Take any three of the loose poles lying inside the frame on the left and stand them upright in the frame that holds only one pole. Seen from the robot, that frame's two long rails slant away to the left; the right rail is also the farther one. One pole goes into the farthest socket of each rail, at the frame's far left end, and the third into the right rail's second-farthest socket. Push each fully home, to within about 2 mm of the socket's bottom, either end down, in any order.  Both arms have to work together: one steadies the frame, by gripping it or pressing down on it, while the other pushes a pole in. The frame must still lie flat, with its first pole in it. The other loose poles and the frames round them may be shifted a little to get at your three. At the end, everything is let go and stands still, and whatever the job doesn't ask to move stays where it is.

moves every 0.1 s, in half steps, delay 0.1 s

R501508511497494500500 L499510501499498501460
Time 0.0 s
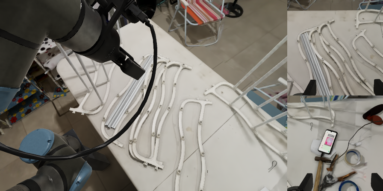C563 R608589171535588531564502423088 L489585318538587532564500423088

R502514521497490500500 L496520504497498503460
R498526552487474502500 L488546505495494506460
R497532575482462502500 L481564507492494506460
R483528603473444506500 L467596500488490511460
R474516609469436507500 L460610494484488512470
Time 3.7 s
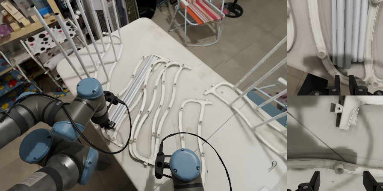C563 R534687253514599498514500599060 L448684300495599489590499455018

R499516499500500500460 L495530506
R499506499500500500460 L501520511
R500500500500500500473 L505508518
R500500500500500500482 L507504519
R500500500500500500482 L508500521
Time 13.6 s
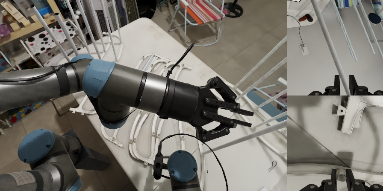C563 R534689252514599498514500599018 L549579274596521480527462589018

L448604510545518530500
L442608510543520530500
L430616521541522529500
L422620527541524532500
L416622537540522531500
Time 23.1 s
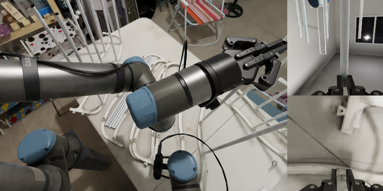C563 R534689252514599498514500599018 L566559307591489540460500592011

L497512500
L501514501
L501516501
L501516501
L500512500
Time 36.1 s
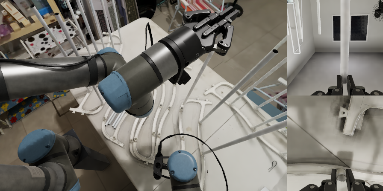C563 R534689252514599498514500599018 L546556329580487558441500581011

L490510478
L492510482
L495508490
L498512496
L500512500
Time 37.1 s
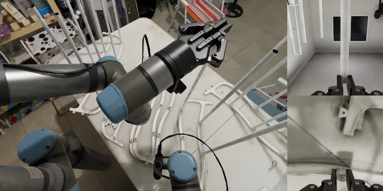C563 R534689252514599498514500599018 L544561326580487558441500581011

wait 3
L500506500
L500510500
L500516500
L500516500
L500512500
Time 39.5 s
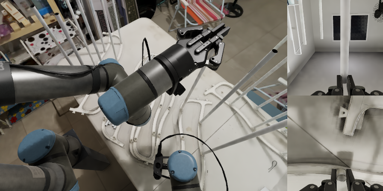C563 R534689252514599498514500599018 L544563325580486558441500581011

R500488500500500500540 L491498495500500500540
R500476500500500500540 L484492488500500500540
R499452501500500500540 L463484472500500500540
R499436501501500501532 L448478462500500500540
R500440503501500501519 L437474454500500500531
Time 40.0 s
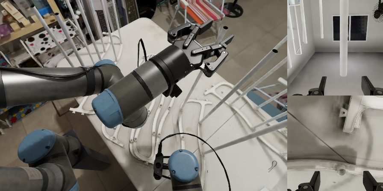C563 R534684252514599498514500599075 L540562323580486558441500581063

R500456500501500501506 L438474455500500500519
R500480500 L453480466500500500507
R500490500 L468486476
L487494491
L494498495
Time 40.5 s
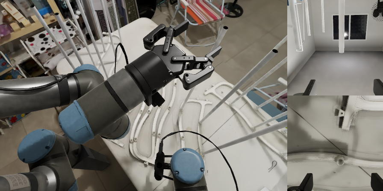C563 R533677252514599498514500599087 L529557315580486558441500581087

hold
hold
hold
hold
hold
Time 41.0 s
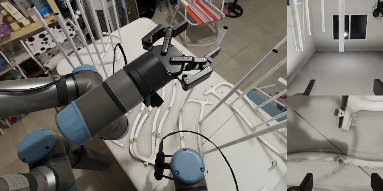C563 R534677252514599498514500599087 L529557314580486558441500581087

hold
hold
hold
hold
hold
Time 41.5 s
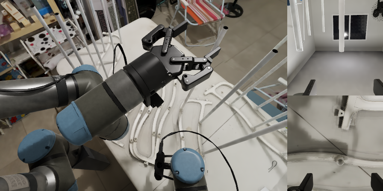C563 R534677252514599498514500599087 L529557314580486558441500581087

hold
hold
hold
hold
hold
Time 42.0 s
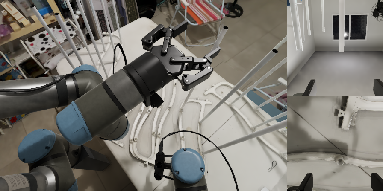C563 R534677252514599498514500599087 L529557314580486558441500581087

done
